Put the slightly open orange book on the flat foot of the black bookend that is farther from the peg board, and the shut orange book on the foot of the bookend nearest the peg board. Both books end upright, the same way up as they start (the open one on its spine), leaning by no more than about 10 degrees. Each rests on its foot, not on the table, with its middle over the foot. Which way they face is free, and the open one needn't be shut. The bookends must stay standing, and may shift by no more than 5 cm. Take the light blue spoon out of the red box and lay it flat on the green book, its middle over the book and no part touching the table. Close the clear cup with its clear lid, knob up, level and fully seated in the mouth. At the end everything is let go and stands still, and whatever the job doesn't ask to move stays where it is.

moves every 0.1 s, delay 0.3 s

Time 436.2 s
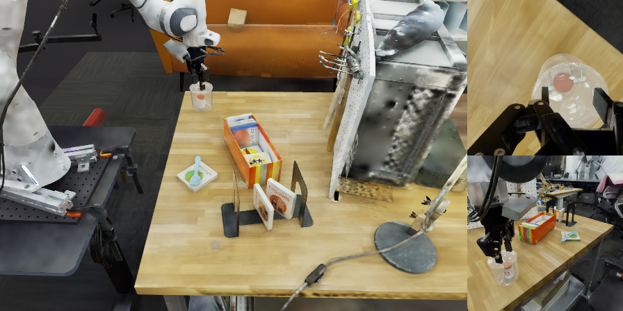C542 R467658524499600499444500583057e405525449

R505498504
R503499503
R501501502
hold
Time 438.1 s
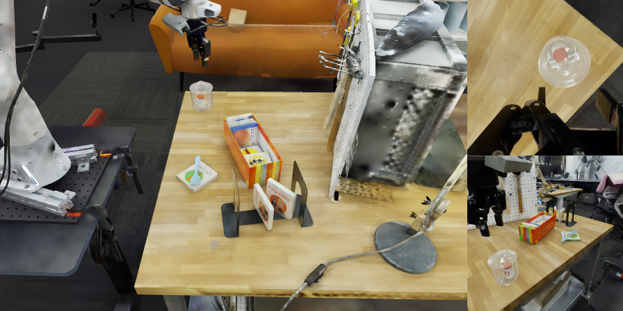C542 R470635526503600500444502583060e396518444

R495495497
R497495498
R498496498
R499498499
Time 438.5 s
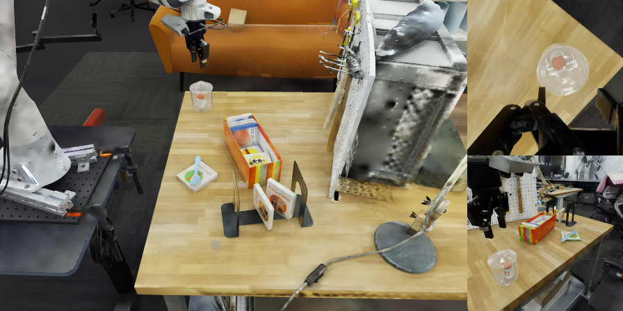C542 R468636525500600500444500583060e397518444

hold
hold
hold
R502501501
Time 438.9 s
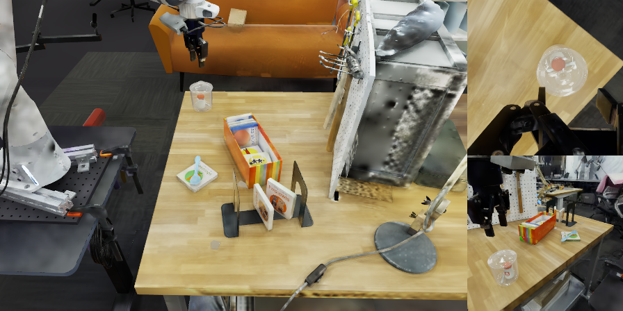C542 R467634524500600500443500582060e395517443

R502501501
R502501501
R502501501
R502501501
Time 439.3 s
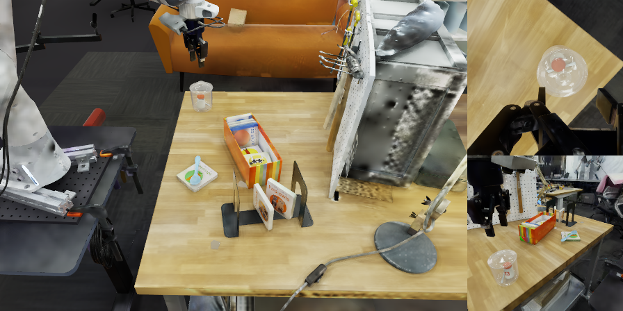C542 R467634524500600500443500582060e395517443

R502501501
R502501501
R501501501
R501501501
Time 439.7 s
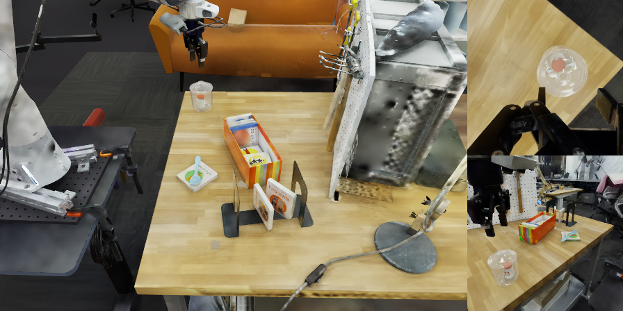C542 R467634524500600500443500582060e395517443

R501501501
R501501501
R501501501
R501501501
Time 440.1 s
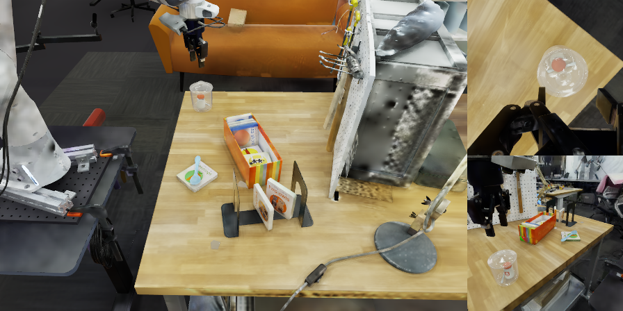C542 R467634524500600500444500583060e395517443

R501501501
R501501501
R501501501
R501501501
R501501501
R501501502
R501500502
done
